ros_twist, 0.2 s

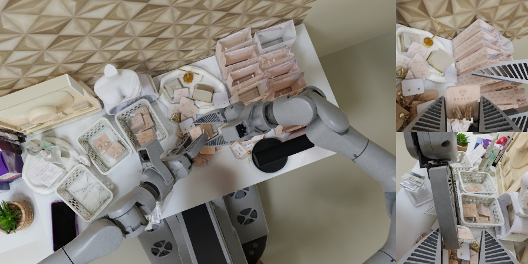R 518 -105 207, 16 68 -71, 96 7 28, 58. L 510 -86 183, 40 -67 -63, -17 -73 66, 49. Camera 388 -42 1386, 11 -4 -99, -35 -94 0

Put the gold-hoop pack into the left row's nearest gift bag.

right_twist: {linear: {x: 0.002, y: -0.001, z: -0.006}, angular: {x: 0.18, y: -0.22, z: 0.01}}
right_gripper: {position: 0.052}
left_twist: {linear: {x: 0.000, y: 0.000, z: 0.000}, angular: {x: 0.00, y: 0.00, z: 0.00}}
left_gripper: {position: 0.045}
